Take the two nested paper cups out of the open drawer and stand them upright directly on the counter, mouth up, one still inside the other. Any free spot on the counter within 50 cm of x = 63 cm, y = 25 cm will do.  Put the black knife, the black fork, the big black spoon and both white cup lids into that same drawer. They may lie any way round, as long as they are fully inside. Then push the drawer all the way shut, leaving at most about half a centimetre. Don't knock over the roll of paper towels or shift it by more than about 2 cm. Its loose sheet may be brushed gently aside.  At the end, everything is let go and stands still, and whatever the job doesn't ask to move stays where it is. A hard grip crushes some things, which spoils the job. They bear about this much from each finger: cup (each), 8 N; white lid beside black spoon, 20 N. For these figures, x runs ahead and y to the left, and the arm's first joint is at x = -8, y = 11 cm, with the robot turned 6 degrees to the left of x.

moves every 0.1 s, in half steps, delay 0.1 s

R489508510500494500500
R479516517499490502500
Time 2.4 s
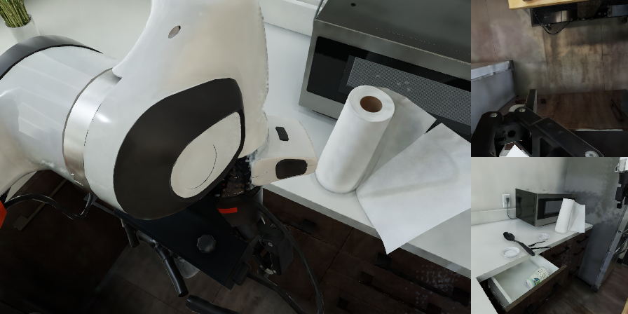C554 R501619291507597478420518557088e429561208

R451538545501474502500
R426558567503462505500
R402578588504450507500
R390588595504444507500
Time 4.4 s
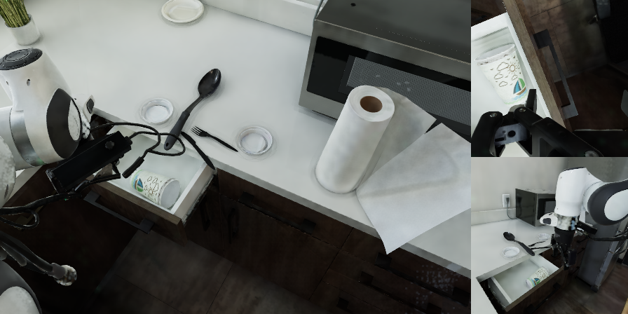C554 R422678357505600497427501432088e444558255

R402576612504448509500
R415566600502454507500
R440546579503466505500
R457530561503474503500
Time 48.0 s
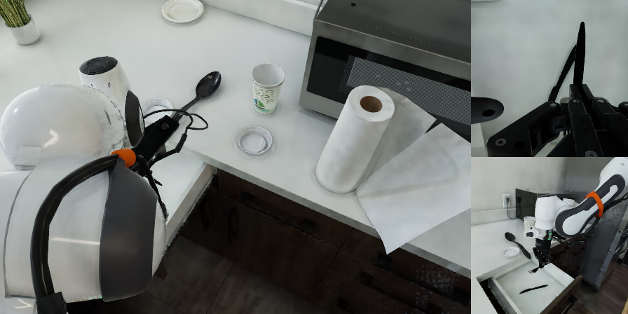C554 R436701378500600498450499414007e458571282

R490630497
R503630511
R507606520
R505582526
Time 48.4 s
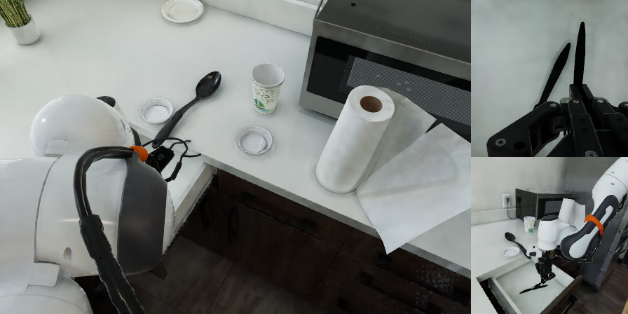C554 R433721372500600498450499414007e458577289

R504552532
R503532536
R505512536
R505500535
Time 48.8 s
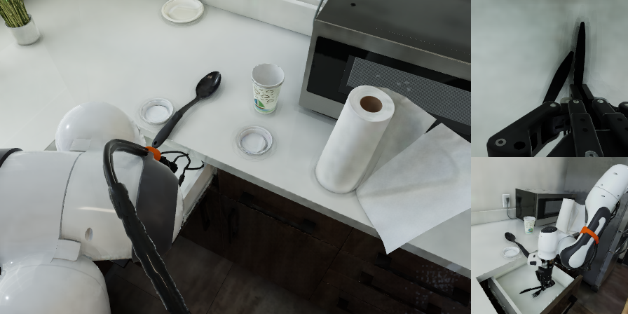C554 R433731371499600498449498414007e459583295

R508494533503502497519
R508492533503502497519
R508492531503502497518
R508494525501502498508
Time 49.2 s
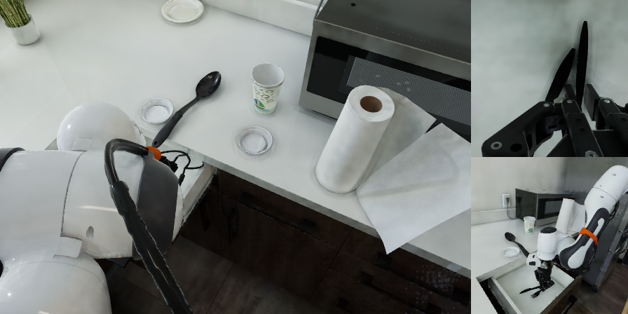C554 R433731373499600499449499414022e459584295

R504498516
R503502505
hold
R501500496
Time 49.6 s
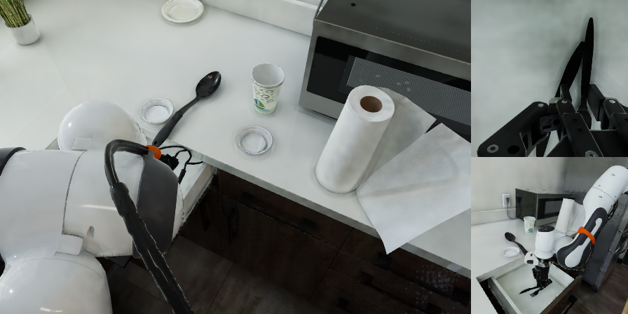C554 R434731376500600500449500414026e459585296

R502498494
R501498496
R499498496
R499496498
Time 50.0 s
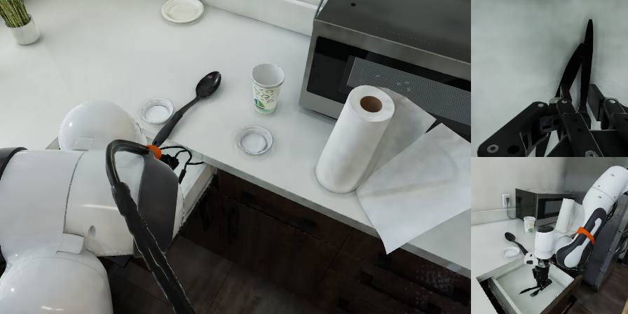C554 R434731376500600499449499414026e459585296

R499496498
R499496498
R499496498
R499496498
R499496498
R499482498
R499468498
R499426498
R499388498
R500350500505498497500
R503328503508498494500
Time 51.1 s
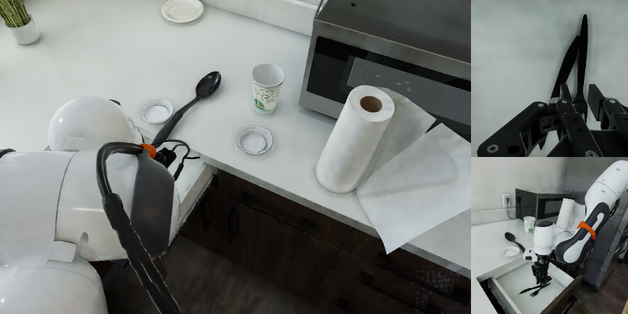C554 R433723378500600499447499415026e458581293

R500336516521502483500
R495352528534506474500
R485386548550514460500
R482414561559518451500
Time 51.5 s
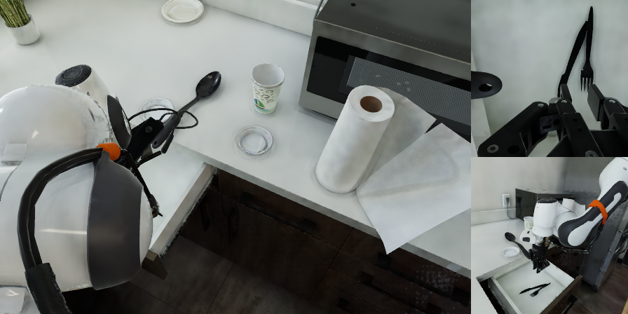C554 R432698384510599511446514417026e453571282

R481450549549514463500
R477460562553514464500
R480456582560516460500
R489456596563516457500
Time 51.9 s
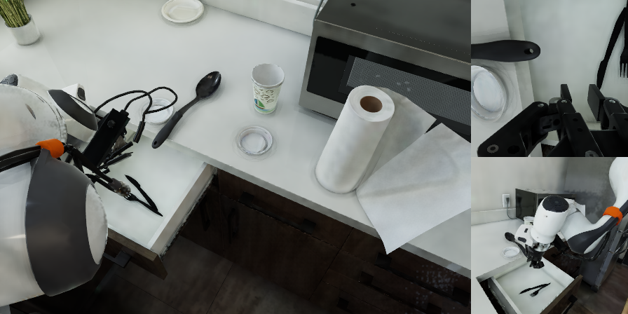C554 R428688392534588534447548430026e444568279

R485464602559516458500
R496492598546512467500
R513520599535510476500
R522536580520506487500
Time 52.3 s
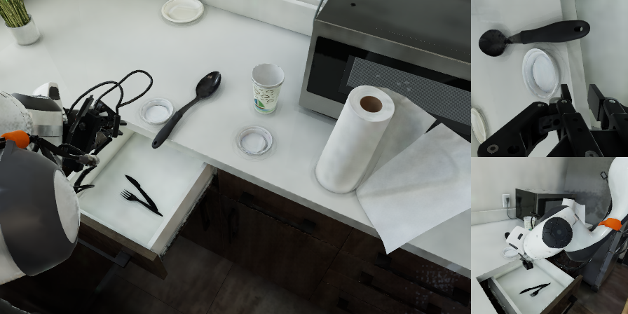C554 R427680404554565553456576452026e437571282

R527542563510502492500
R518534542
R505522528
R497516518
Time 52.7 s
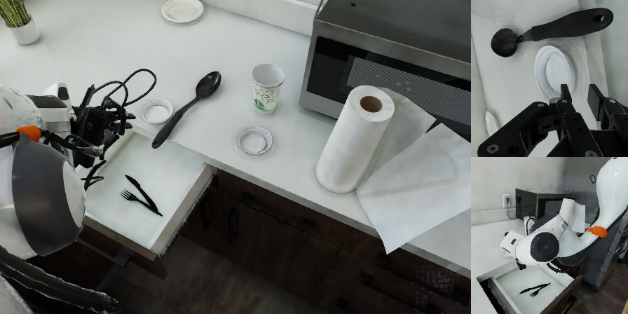C554 R431684411558560555458580458026e436577288

R494514513
R495514509
R496516507
R496516507
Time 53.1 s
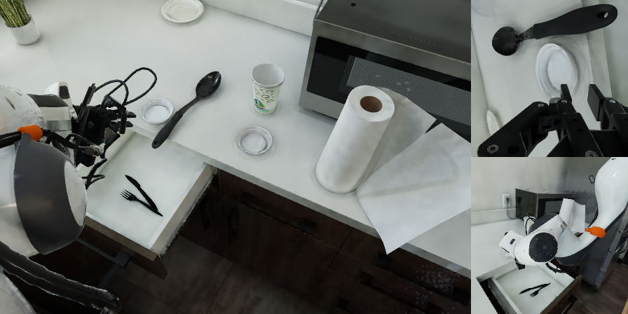C554 R431684413558559556458581458026e435577289

R497512505
R497506505
hold
hold
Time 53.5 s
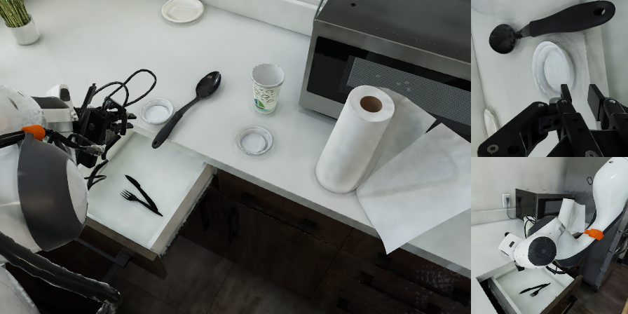C554 R431686413558559556459581458026e435578290

hold
hold
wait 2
R507508504499500502495
R512514509499500502495
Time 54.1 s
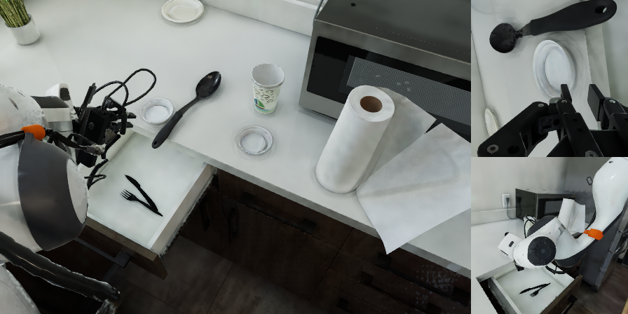C554 R431686414558559556459581458025e435579290

R520524518
R525530523
R528532528
R527532530
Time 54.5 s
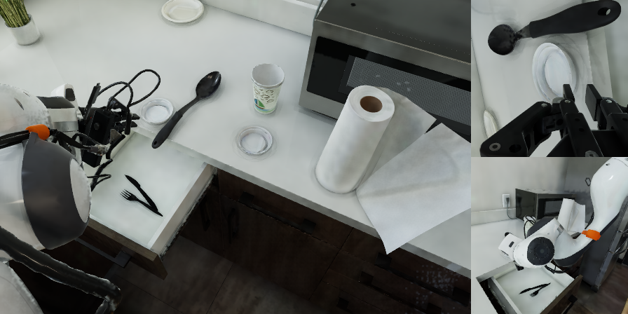C554 R433688415558559556459581458021e435580291

R522528527
R517522523
R513518520
R512514518
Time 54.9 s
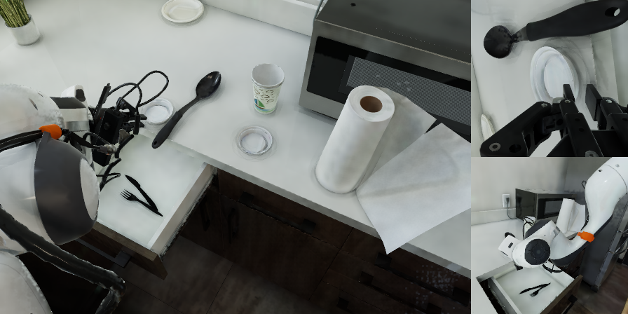C554 R437691418558559556459581458021e436583294

R510512517
R510514515
R508514510
R506514508
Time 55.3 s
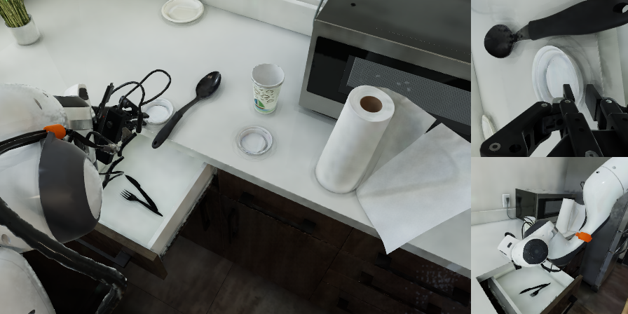C554 R438692420558558556459581458021e436584295

R505514505
R505514503
R505514503498500501485
R505514503498500501485
